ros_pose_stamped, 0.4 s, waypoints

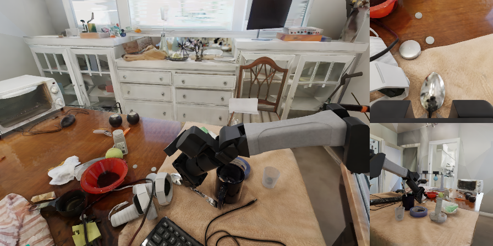R 585 189 14, 65 -8 -76, -3 -100 8, 12. Camera 380 542 489, 45 -73 -51, -85 -52 0
pose: {position: {x: 0.5846, y: 0.1894, z: 0.0145}, orientation: {x: 0.938, y: 0.000, z: 0.345, w: 0.042}}
gripper: {position: 0.0124}

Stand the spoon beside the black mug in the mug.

pose: {position: {x: 0.6103, y: 0.1854, z: 0.0772}, orientation: {x: 0.896, y: 0.001, z: 0.443, w: 0.038}}
gripper: {position: 0.0000}
